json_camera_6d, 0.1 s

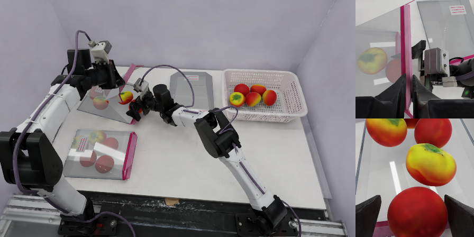R -204 -60 993, -90 -18 39, 38 -74 55, 88. L -218 -146 842, 43 -33 84, 90 6 -44, 8. Camera 838, -3 -57 -82
{"right": {"position": [-0.204, -0.060, 0.993], "rotation": [-0.188, -0.642, -0.744, 0.384, -0.745, 0.546], "gripper": 0.088}, "left": {"position": [-0.218, -0.146, 0.842], "rotation": [-0.097, -0.943, -0.319, 0.896, 0.057, -0.440], "gripper": 0.008}}

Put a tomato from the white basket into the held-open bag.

{"right": {"position": [-0.215, -0.060, 0.980], "rotation": [-0.158, -0.615, -0.772, 0.377, -0.760, 0.529], "gripper": 0.089}, "left": {"position": [-0.210, -0.145, 0.834], "rotation": [-0.077, -0.943, -0.325, 0.877, 0.091, -0.472], "gripper": 0.000}}
